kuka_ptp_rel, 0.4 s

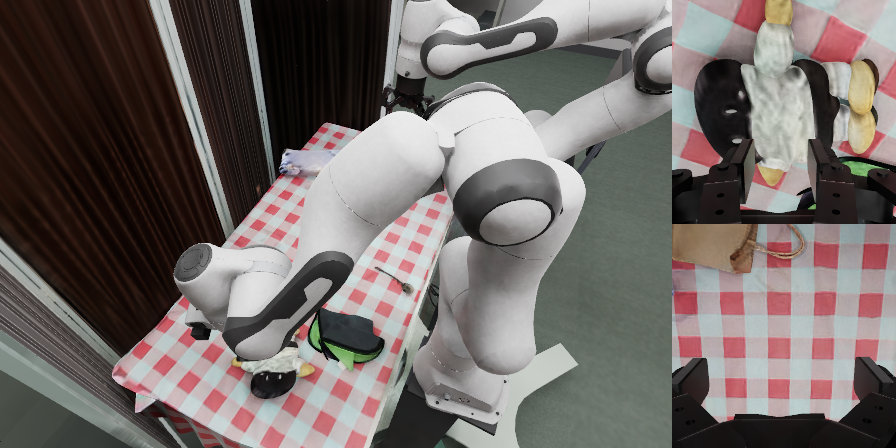R joints 0 -41 1 -153 0 113 45, 333 -249 308, 2 0 -100, -100 0 -2, 85. L joints 34 0 -7 -143 -3 132 -39, 379 436 133, -14 -12 -98, 41 -91 6, 32. Camera 66 684 934, 31 -59 -75, -89 -46 0

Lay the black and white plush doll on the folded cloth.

L: PTP_REL {A1 -0.73, A2 1.32, A3 -0.05, A4 1.86, A5 1.78, A6 -0.73, A7 -2.40}
L: GRIP(32.3)
